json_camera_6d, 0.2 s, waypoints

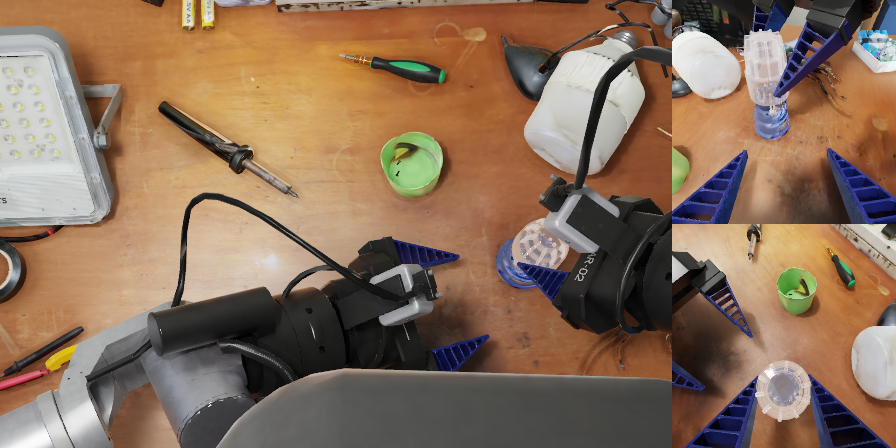R 190 19 800, -54 -17 83, 52 -84 17, 48. L 124 72 824, 89 -19 42, 31 92 -24, 81. Camera 880, -5 -23 -97
{"right": {"position": [0.190, 0.019, 0.800], "rotation": [-0.665, -0.518, -0.538, 0.517, -0.839, 0.169], "gripper": 0.048}, "left": {"position": [0.124, 0.072, 0.824], "rotation": [0.343, -0.347, -0.873, 0.309, 0.919, -0.244], "gripper": 0.081}}

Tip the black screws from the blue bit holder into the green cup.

{"right": {"position": [0.190, 0.023, 0.813], "rotation": [-0.666, -0.521, -0.534, 0.519, -0.838, 0.171], "gripper": 0.005}, "left": {"position": [0.124, 0.072, 0.824], "rotation": [0.345, -0.347, -0.872, 0.308, 0.920, -0.244], "gripper": 0.082}}
